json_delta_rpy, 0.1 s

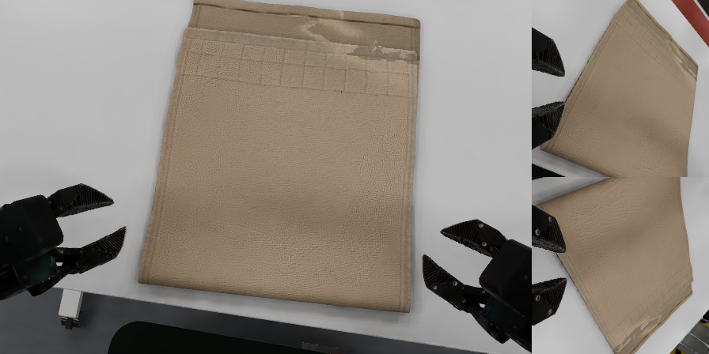R 327 -175 89, 46 51 -73, 86 -47 22, 31. L 301 209 79, 52 -44 -73, -79 -58 -21, 31. Camera 148 -2 841, 29 5 -95, 17 -99 0

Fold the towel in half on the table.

{"right": {"position": {"x": -6.7, "y": 1.7, "z": -4.1}, "rotation": {"roll": -2.2, "pitch": 1.9, "yaw": 2.9}, "grip": 0.31}, "left": {"position": {"x": -6.5, "y": -5.1, "z": -1.9}, "rotation": {"roll": 1.5, "pitch": 2.0, "yaw": -3.3}, "grip": 0.32}}
